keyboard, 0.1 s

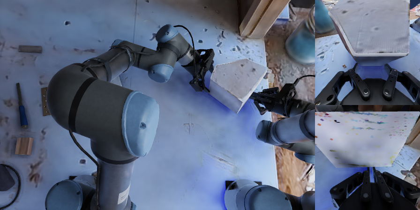R 380 949 323, -61 61 51, 64 0 77, 11. L 214 941 378, 64 71 -30, -40 -3 -92, 85. Camera 973, -1 96 29, 100 1 0

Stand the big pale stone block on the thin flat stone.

R> a1 L> a2 x9
